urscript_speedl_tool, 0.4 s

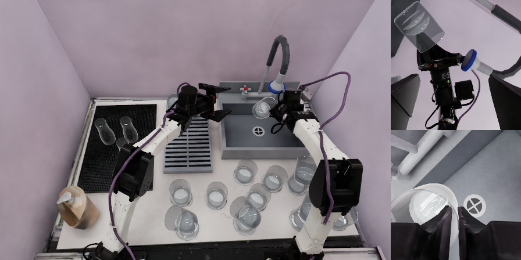R 344 765 633, 18 60 78, 73 45 -52, 6. L 131 689 625, 79 22 57, -10 -87 48, 85. Camera 934, 1 82 57, 100 -1 0

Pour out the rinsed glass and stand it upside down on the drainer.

speedl(in_tool([-0.009, -0.023, -0.014, 0.19, -0.02, 0.16]), a=5) # right
rq_move(255) # right
speedl(in_tool([-0.001, -0.001, 0.003, 0.00, 0.00, 0.00]), a=5) # left
rq_move(0) # left
